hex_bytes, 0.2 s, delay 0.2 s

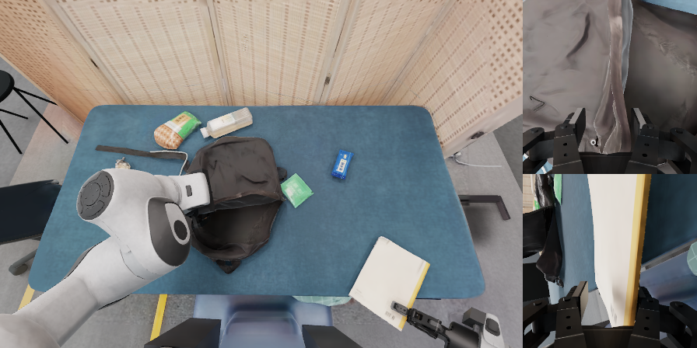R 366 721 -86, -75 47 46, 40 88 -25, 41. L -151 603 186, 25 93 26, 23 20 -95, 44. Camera 764, -1 91 40, 100 1 0

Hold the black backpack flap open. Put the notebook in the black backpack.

8027D37F781C805800FFF7FE7FA7FE800800800FE9
